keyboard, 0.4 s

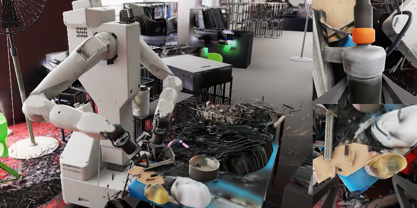R -64 740 1257, 53 81 24, 42 -1 -91, 89. L -11 854 1495, -16 99 -4, -44 -4 90, 47. Camera 1381, 0 34 94, 100 0 0

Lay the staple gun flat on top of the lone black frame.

R> x1 L> d3 r21 w1 x46
